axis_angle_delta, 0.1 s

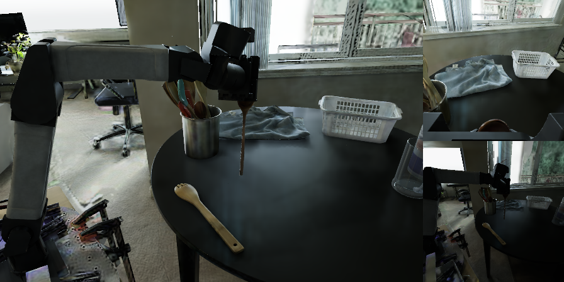R 536 -110 288, 88 37 -29, 41 -91 8, 41. Camera 25 -575 518, 58 68 -46, 76 -65 -2

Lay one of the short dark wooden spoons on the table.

position: -1.4 -6.2 -1.9; rotation: 0.07 0.37 -0.93 7.6; gripper: 2.6
